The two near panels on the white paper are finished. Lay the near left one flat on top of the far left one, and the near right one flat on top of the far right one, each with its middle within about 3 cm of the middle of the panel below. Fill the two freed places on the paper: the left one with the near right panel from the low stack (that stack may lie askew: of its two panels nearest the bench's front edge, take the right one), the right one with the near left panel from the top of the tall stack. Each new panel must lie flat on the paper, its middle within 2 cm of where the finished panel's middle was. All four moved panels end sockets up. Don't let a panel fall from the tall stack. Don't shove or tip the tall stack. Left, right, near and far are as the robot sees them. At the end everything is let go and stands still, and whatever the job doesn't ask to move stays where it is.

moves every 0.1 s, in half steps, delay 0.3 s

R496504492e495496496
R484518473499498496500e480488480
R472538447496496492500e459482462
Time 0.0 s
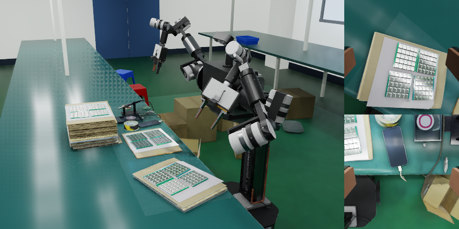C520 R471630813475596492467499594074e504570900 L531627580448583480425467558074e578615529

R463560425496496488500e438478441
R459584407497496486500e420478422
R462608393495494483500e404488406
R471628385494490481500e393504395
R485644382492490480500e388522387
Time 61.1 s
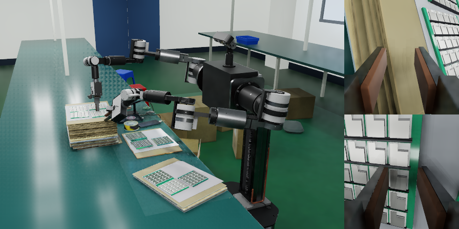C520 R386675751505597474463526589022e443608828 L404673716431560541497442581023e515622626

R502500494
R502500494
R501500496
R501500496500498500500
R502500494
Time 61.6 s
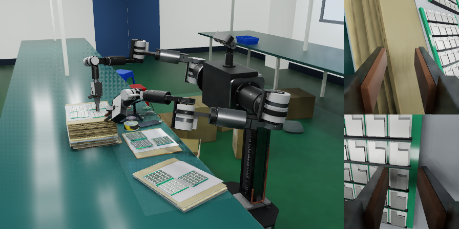C520 R386675750505597474462525589022e443608828 L404673716431560541497442581023e515622626

R502500494
hold
R503500499
R503500497
R501500496500498500500
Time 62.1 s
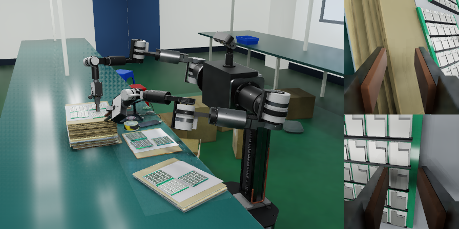C520 R387675749505597475461525589022e443608827 L404673716431560541497442581023e515622626

R502500494
R502500494
R501500496
R501502496500498500500
R504502495
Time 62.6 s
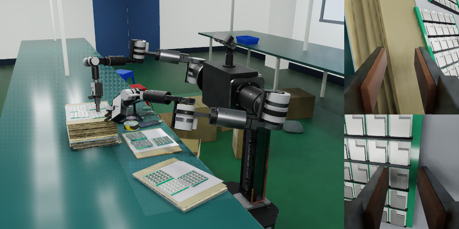C520 R387675748505597475461525588022e443608826 L404673716431560541497442581023e515622626

R504500495
R501500496
R501500496500498500500
R502500494
R502500494
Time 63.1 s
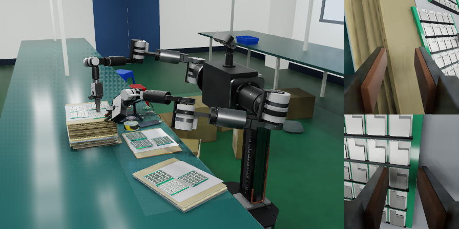C520 R388675747506597475460525588022e443608825 L404673716431560541497442581023e515622626

R503500497
R503500497
R501500496500498500500
R501500496
R501500496
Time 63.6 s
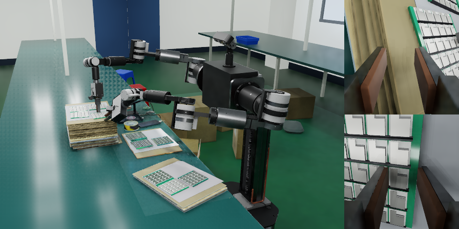C520 R388675746506597475459525588022e443608824 L404673716431560541497442581023e515622626

R504500495
R504500495500498500500
R502500494
R501500496
R503500497
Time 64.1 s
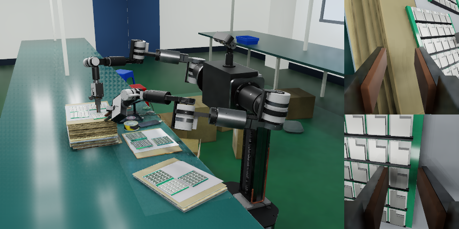C520 R389675745506597475458525587022e443608824 L404673716431560541497442581023e515622626

R504500495
R502500494501498498500
R502500494
R502502494
R503502497
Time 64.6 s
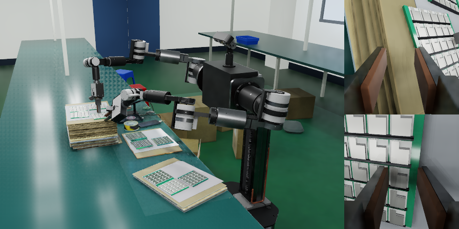C520 R389675743506597475458525587022e443608823 L404673716431560541497442581023e515622626

R500500500
hold
hold
hold
L498500499
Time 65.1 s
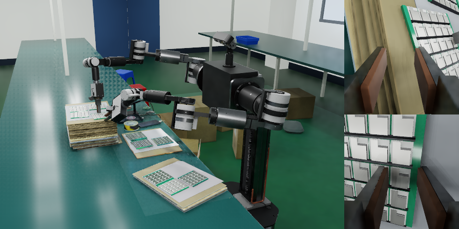C520 R389675743507597475457525587022e443608821 L404673716431560541497442581023e515622626

R502500501503502499500 L496500499
R501500503 L496500499
R499500502503502499500 L496500499
R499500502503504499500 L496500499
L496500501
R501500504503502497500 L496500501
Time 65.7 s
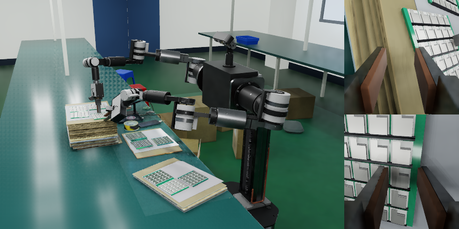C520 R390675743508597476459524588022e443608820 L403673716431560541497442581023e515623626

R500502506506504496500 L496500499
R499502502505504498500
L498500499
R500502500 L496500499
hold
